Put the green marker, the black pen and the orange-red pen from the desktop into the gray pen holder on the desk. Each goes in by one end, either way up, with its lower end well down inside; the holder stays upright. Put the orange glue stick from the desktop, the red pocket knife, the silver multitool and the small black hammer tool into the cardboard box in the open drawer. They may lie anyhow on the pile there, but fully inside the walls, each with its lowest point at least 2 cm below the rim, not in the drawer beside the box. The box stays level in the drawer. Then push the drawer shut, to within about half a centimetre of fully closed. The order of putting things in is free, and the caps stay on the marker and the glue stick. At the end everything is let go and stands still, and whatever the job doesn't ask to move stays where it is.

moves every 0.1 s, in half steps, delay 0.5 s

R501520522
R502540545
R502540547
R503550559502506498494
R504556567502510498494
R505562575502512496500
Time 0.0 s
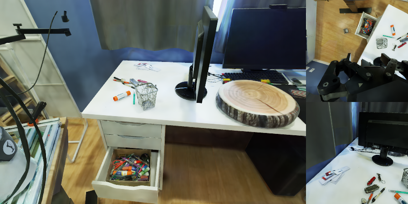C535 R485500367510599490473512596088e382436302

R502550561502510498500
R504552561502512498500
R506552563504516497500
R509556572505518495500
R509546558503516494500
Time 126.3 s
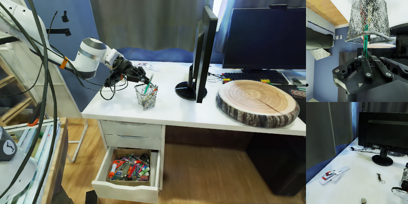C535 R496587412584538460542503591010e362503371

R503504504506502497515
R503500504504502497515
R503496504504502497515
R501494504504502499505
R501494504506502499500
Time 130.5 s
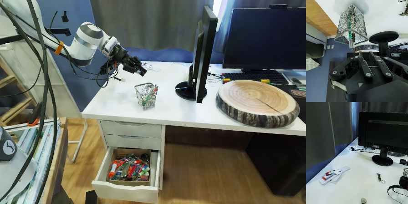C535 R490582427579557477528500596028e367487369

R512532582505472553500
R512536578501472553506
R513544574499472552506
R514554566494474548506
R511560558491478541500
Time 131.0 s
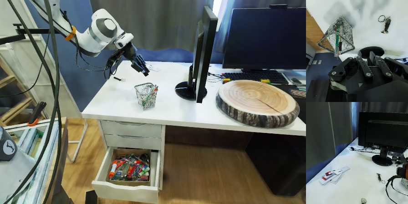C535 R493588439559581493512501599031e389474370

R508564549490482535500
R503566537491488525500
R502572529490492517500
R501576520490496513500
R500574516489498509500
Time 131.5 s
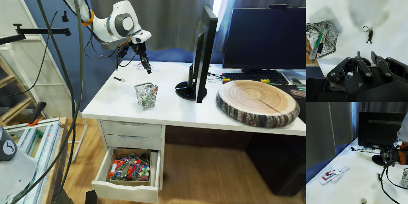C535 R496591454532595505493497600038e413470369

R500570512489500509500
R503566508489500507500
R503564506491500509500
R503564504491500509500
R502562500491500509500
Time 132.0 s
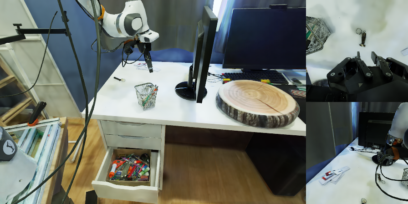C535 R497593461521597507486496599039e423475371

R503558494491502507500
R499554490491502507500
R498552488491502507500
R496550485489502507500
R496550485489502507500
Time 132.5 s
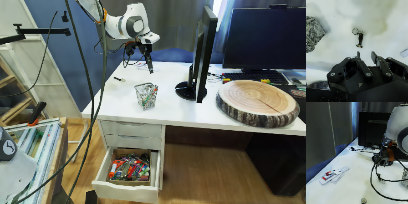C535 R497596465520598506485497599039e424480373

R500546488491500505500
R501536492
R502520496
R500504500
R498494502
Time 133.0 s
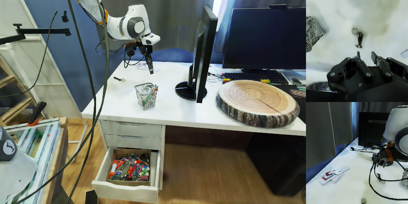C535 R497598465519598505486498599039e425482373

R496490501
R496492498
R497494496
R497496494
R497496494
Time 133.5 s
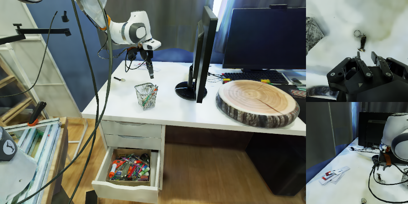C535 R498605464518598502486501599039e426487375

R497496494
R497496494
R497496494
R497498494
R497498494
R497500496
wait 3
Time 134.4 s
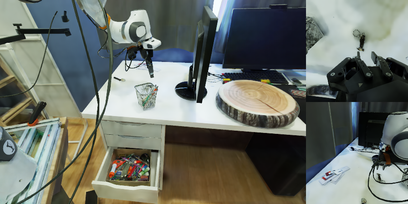C535 R498604465517598502486500599039e426486375

hold
hold
hold
R498516502
R496532500
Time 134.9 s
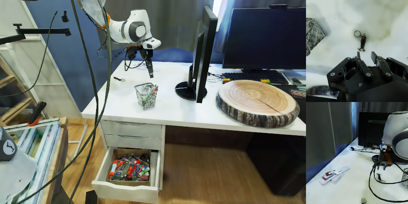C535 R497603464517599502486501599039e426486375

R494552499
R496566501
R501572506
R505572509
R508564513
R512554516504502497500
R514544520504502497500
R515538522504502497500
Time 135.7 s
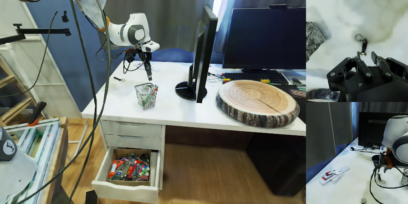C535 R495608462516599501485502599039e426487375

R515532522506502497500
R515530522506502497500
R515526522506502497500
R516524520
R516522520
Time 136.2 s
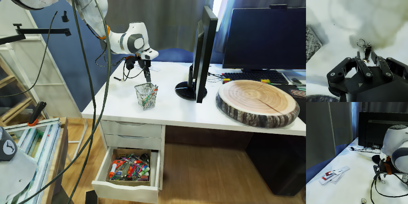C535 R494617461516599500485503599039e426491377

R516520520
R516518520504502499462
R515516522504502499462
R514516520504502499466
R514516518504504499475
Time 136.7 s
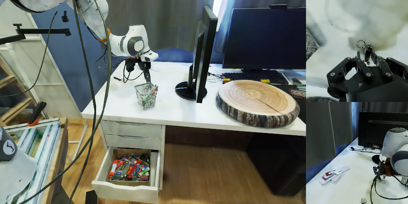C535 R494620461517599501485502599039e426493377

R512516516504504499484
R511516511502502498486
R505514507502502500486
R502516502500502500486
R500516500
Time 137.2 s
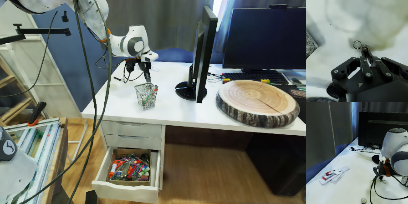C535 R494620462517599501485501599015e426494377

R498516500
R498516498
R496516498
R496516498
R496514498
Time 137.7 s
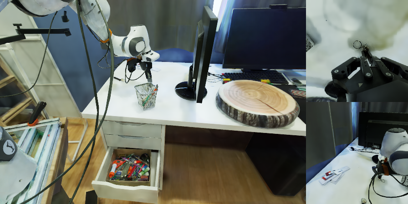C535 R496620464517598503485500599015e427496378

R496502498
R496490498
R496466498
R496440498
R497420496
R495406491
R494424483
R491446477494502501490
R490468470492500501490
R490482470492500499490
R490486470492500499490
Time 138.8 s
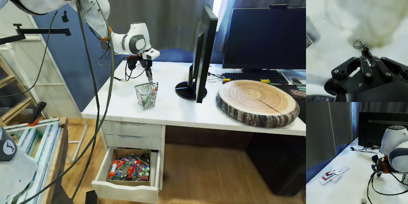C535 R497616466518598505485498599015e427494377

R489484472492500499490
R491482477494500499490
R494482483
R497486490
R501494494
